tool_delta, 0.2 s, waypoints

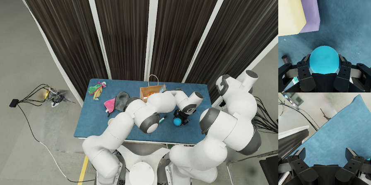R 638 983 542, -1 100 0, -69 0 -72, 85. L 333 1188 468, -26 94 -22, 63 -1 -78, 54. Camera 1229, 1 85 53, 100 -1 0

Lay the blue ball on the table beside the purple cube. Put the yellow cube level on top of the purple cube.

R500500500500500500501 L506501506501501500530
